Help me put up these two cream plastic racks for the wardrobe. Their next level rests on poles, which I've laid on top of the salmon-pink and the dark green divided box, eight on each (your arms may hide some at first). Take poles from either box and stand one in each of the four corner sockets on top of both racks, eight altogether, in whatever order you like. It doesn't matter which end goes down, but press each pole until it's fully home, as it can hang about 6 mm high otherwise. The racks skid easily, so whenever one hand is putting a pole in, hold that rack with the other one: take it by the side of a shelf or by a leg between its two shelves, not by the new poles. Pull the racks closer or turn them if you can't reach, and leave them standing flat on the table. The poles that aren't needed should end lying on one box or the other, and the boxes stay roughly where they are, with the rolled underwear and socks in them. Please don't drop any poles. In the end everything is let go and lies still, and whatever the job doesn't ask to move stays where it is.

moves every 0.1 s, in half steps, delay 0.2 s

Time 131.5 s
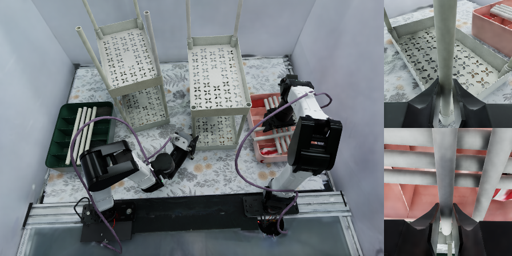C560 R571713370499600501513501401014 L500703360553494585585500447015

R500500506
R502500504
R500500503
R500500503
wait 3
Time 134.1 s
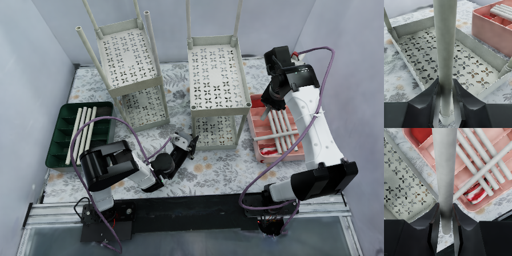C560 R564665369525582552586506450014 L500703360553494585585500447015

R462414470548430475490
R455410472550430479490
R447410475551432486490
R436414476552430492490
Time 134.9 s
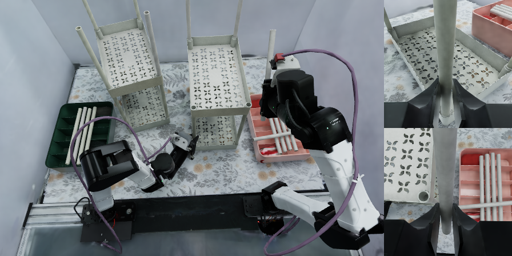C560 R546641356479547586597503522014 L500703360553494585585500447015

R389404481558428521490
R381400482560428525490
R366400490558432531490
R352404497555434534490
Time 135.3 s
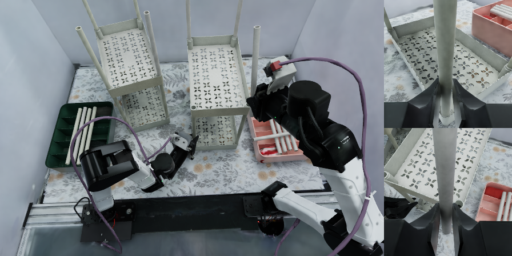C560 R532631353448524582585503553014 L500703360553494585585500447015

R349416507546446532490
R353432521540458530490
R377460526530474521490
R401484526524484515490
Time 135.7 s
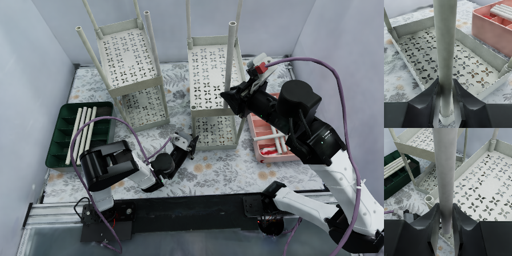C560 R512625354427508568569503573014 L500703360553494585585500447015

R437494517519494511490
R460498510516498509490
R482490506516502512490
R490492505513502509490
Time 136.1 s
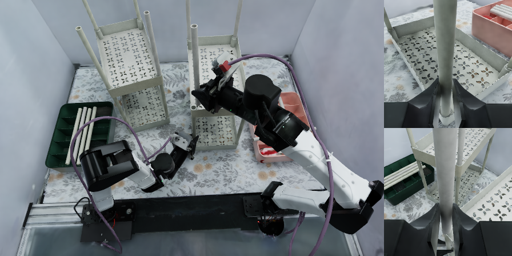C560 R496631358422507562562503578014 L500703360553494585585500447015

R496492505512504508490
R500484500512502508490
R501480498512502508490
R503480500512502508490
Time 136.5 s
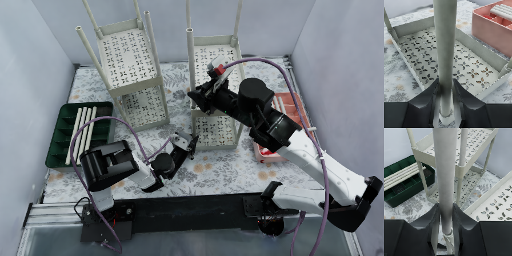C560 R495633359422506562562503578014 L500703360553494585585500447015

R504480498510502506490
R504482498510502506490
R505482497510502504490
R505482497509500505490
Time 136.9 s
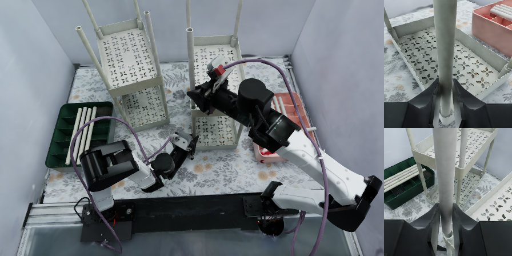C560 R495633359422504563563502578014 L500703360553494585585500447015

R507482495507500504490
R505486497
R503496500
R499504502
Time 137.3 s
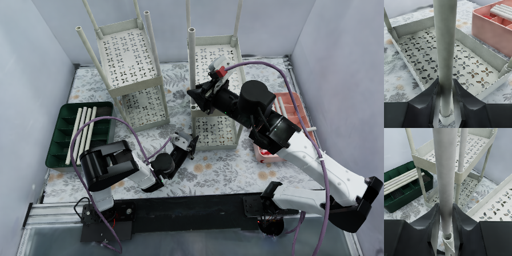C560 R495630358422499563563500578014 L500703360553494585585500447015

R499508502
R499508502
R499506502
R499508502
R499506502
R497506500
R497506500
R497506500
R499506502
R500504500
R498504499
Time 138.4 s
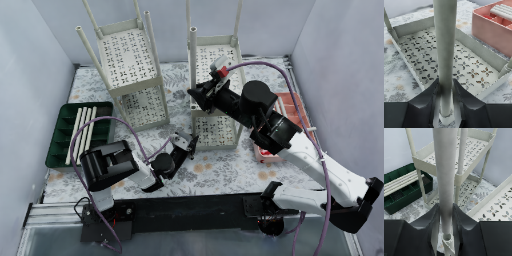C560 R495630359422500563563500578014 L500703360553494585585500447015

hold
hold
hold
R500504500
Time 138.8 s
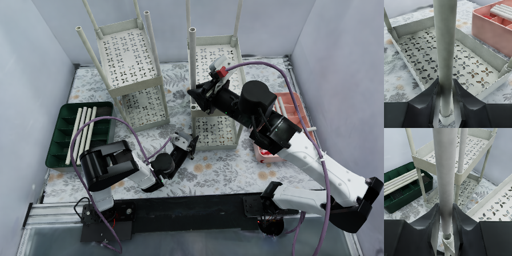C560 R495631359422501563563500578014 L500703360553494585585500447015

R499510502498500499490
R499522502
R499530502
R500534500
R501522498
R503506497506500508490
R504500495508500509490
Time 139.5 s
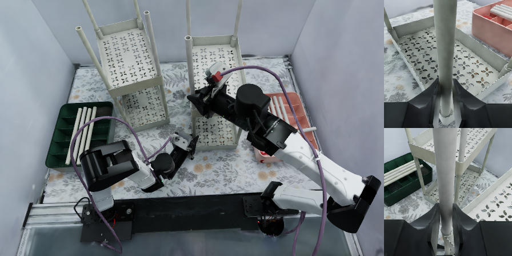C560 R494639359422507563563500578014 L500703360553494585585500447015

R504502495506500508490
R504506495506500508490
R503510497506500508490
R504512495505500507490
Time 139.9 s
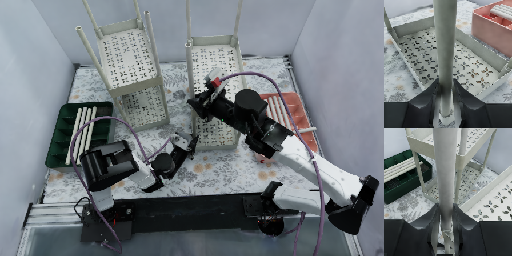C560 R495644359422506563563500578014 L500703360553494585585500447015

R504512495503500503490
R503524497497500497490
R504538495489500488490
R505548494484500481490
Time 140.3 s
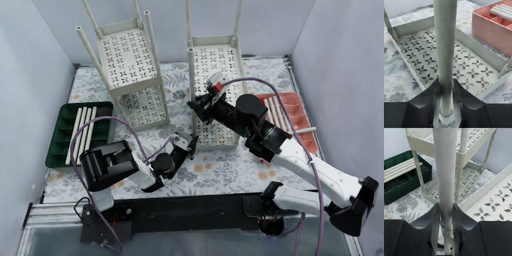C560 R495645359422503563563500578014 L500703360553494585585500447015

R505548494486500483490
R504548495487500484490
R504548495486500485490
R504548495486500485490
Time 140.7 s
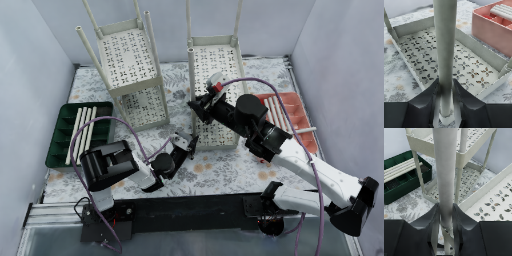C560 R495645359422503563563500578014 L500703360553494585585500447015

R504548495486500485490
R504548495487500484490
R504548495487500484490
R504544495488500487490
R504544495488500487490
R504542495488500487490
R512624489472500465490
R521704481453500444490
R544776461435500422490
R569842441418500400490
R573830437416500398490
R578822435415500397490
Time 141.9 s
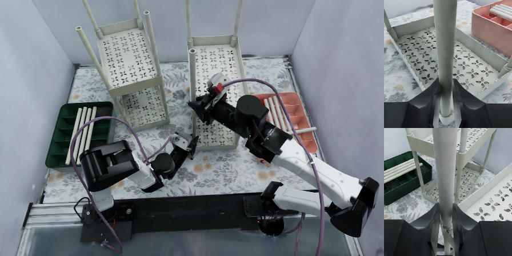C560 R495645359422503563563500578014 L500703360553494585585500447015

R552748455433500421490
R529676475453500444490
R516598485472500468490
R505526494491500489490
R505528494491500489490
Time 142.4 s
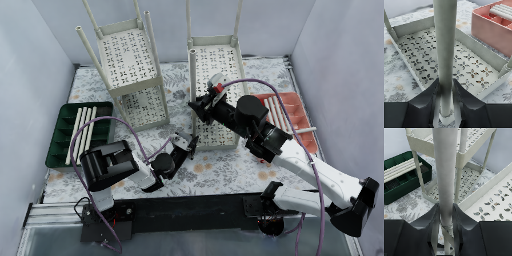C560 R495645359422503563563500578014 L500703360553494585585500447015

R505532494491500489490
R504536495489500488490
R503538497489500488490
R503540497489500488490
R503538497489500488490
R503538497489500488490
R503540497489500488490
R501514498498500499490
R500490500506500508490
R497492500506500508521
R497498500505500507521
R497498500503500505519
R497476500508500509500
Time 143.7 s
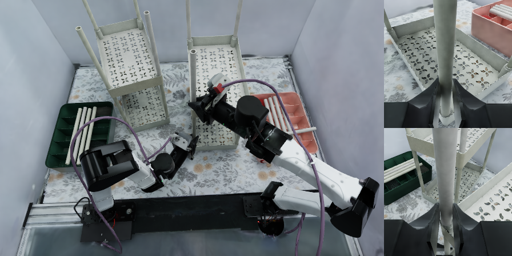C560 R495649359422506563563500578033 L500703360553494585585500447015

R497462500511500512500
R497458500511500515500
R497458500509500513500
R508458494511500512500
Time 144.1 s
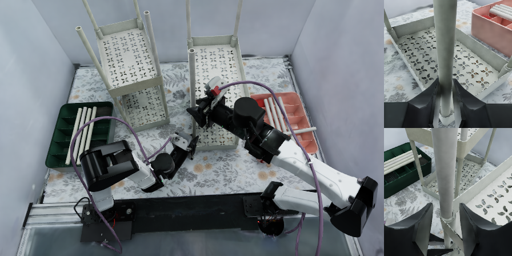C560 R495650358422507563563500578034 L500703360553494585585500447015

R519460484509500511500
R546460468506502508500
R569464454502504504500
R600484452491516492500
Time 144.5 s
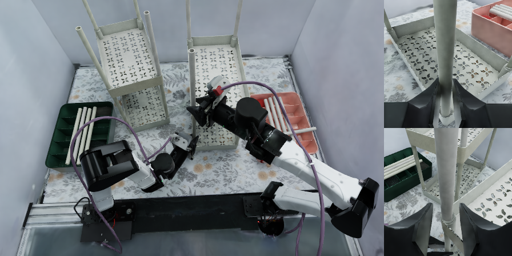C560 R497645357422502563563500578034 L500703360553494585585500447015

R620506459479528479500
R633524478465542467500
R643526491456554462500
R643540502450562462500 L498500509
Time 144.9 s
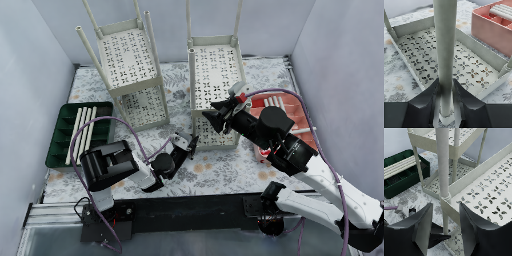C560 R514640348429507570570500571034 L500703360553494585585500447015

R642562504443568462500 L497500521
R632574506441570465500 L496500536
R628574505440572469500 L494498550
R621570504442572476500 L496496557
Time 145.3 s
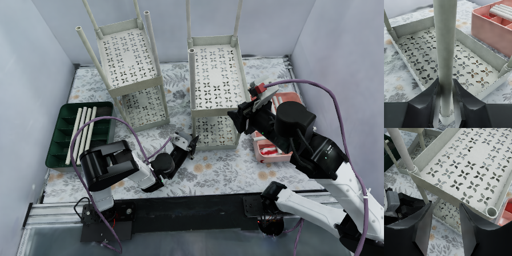C560 R532644350455534583588502547034 L500703362554494584584500446015

R616564500443574480500 L496496563
R605558495447574488500 L496496563
R596556493450574494500 L496496563
R587556494450574499500 L495496561
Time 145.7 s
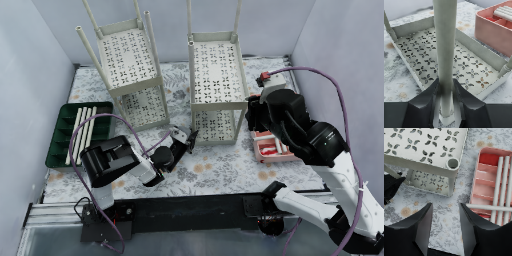C560 R545653352484557580598501518034 L499703368554494584584500446015

R580554493455574503500 L495496561502498501490
R571550495457574507500 L493496563
R562550495458574512500 L493496563
R555548497463576515500 L492496564
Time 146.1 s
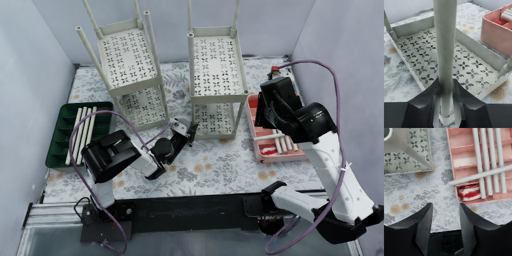C560 R556663353510576564599501483034 L499703375555494584584500445015

R547548498465576520500 L493494563
R537550497466574524500 L492494564
R534548498468574528500 L492494564
R527550502471574530500 L492494559
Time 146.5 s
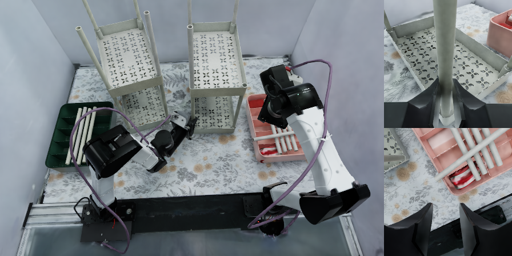C560 R565673356525588540586499448034 L499703383555494583583500445015

R523550504473574535500 L491494553
R517552504476574537500 L491494537
R516556503477576539500 L492494528
R511562502479570540500 L493494520
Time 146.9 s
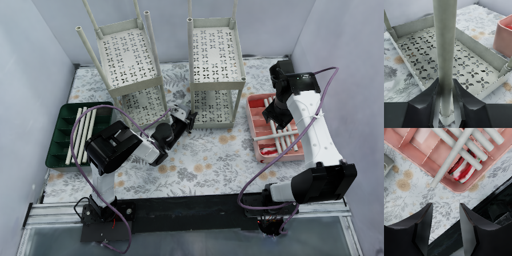C560 R570682358523596519561501421034 L498703389555494583583500445015

R507570501480566538500 L493494520503494500490
R502572504484554537500 L493494520503494500490
R498572506488546532500 L493492520503494500490
R495558503492530525500 L493494520503494500490
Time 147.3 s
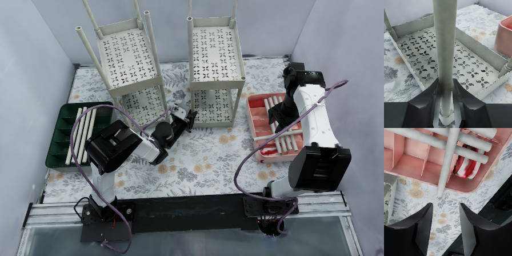C560 R573692360510599504532500405034 L498703389555494583583500445015

R496544502496520517500 L491494519
R494524500498512511500 L491494519503494500490
R497512497496508507500 L491494519
R498506493495506506500 L491496519
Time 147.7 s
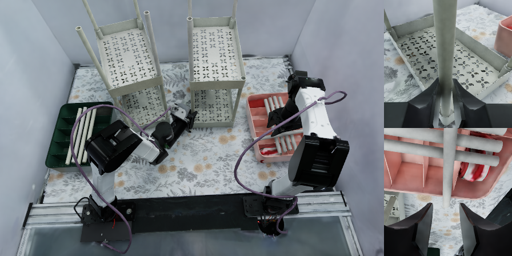C560 R573700361502600502522502402034 L498703389555494583583500445015

R499504489493506505500 L491496519
R499504486493506505500 L491496519
R500504484492506503500 L491496519
R500504484492504503500 L491496519
